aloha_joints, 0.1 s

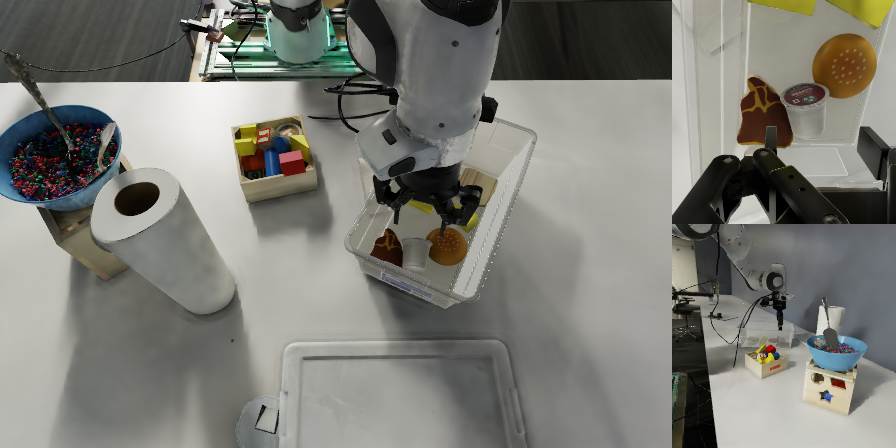R joints -6 20 28 -108 -11 133 49, 612 224 109, 10 6 -99, 35 93 9, 63. Camera 918 110 670, -48 -2 -88, -1 100 -1
[-0.099, 0.348, 0.480, -1.891, -0.200, 2.318, 0.849, 0.72]

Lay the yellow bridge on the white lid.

[-0.207, 0.176, 0.506, -2.024, -0.075, 2.289, 0.639, 0.73]
